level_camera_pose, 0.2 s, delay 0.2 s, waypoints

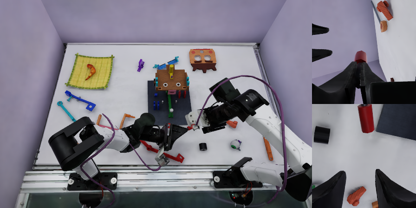R 209 777 349, -44 90 6, -30 -21 93, 34. L 123 826 333, 97 24 -8, -23 96 14, 7. Camera 954, 1 87 49, 100 -1 0
R552694337456590506470479593034 L531706333597524492477596514007

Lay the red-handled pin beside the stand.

R551697338459591506462477589034 L537709333598519493482597517000
